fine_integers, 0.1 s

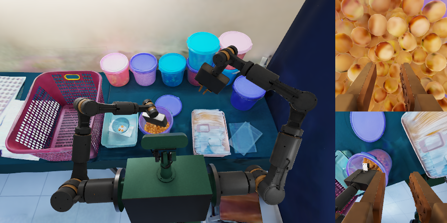R 455 -209 403, 10 25 -96, -57 -78 -26, 20. L 429 37 91, 4 -17 -98, -43 -89 14, 20. Camera -149 -7 1153, 54 -2 -84, -5 -100 -1
45530,-20933,40279,-27317,8766,-241,1954,42924,3693,9111,29082,-6545,1122,1984

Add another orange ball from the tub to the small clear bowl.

45355,-20755,39972,-27393,8697,-178,1974,42898,3617,8890,29069,-6511,1165,2000
